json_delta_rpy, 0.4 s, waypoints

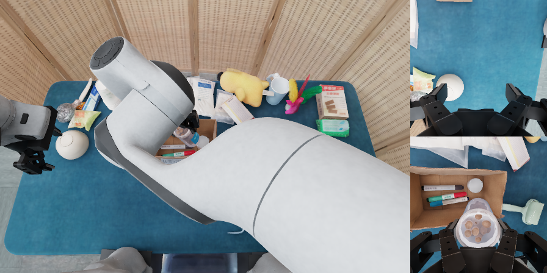R 402 63 266, 1 -29 -96, 6 -95 29, 51. L 321 397 293, -1 1 -100, -100 -6 1, 85. Camera 153 0 855, 37 0 -93, 3 -100 2

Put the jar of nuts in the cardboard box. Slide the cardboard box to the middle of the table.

{"right": {"position": {"x": -2.0, "y": -4.4, "z": -138.4}, "rotation": {"roll": 0.2, "pitch": 0.0, "yaw": -0.5}, "grip": 0.13}, "left": {"position": {"x": 0.3, "y": -1.0, "z": -0.9}, "rotation": {"roll": 0.0, "pitch": 0.2, "yaw": -0.2}}}
